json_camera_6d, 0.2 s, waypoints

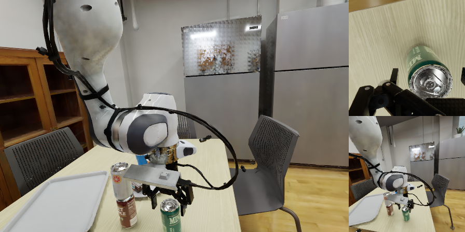R -17 278 541, 7 97 22, -93 -2 37, 86. Camera 485, -8 -97 -24
{"arm": {"position": [-0.017, 0.278, 0.541], "rotation": [-0.368, 0.235, -0.900, -0.927, -0.019, 0.374], "gripper": 0.086}}

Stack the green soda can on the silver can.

{"arm": {"position": [-0.012, 0.291, 0.549], "rotation": [-0.366, 0.253, -0.896, -0.927, -0.015, 0.374], "gripper": 0.087}}
